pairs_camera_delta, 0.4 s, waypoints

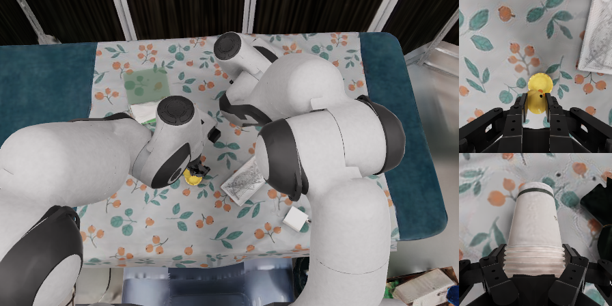R 87 -200 1212, 28 12 95, 64 71 -28, 69. L -106 38 1050, -2 36 93, 79 58 -21, 23. Camera 1080, 2 -38 -92

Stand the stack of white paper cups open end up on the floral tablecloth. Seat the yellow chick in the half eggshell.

R: position x=+0 y=+0 z=+0 rotation rx=+0.0 ry=+0.1 rz=+0.0 grip=-1 | L: position x=+6 y=-1 z=+10 rotation rx=-1.6 ry=+0.0 rz=+0.0 grip=-23
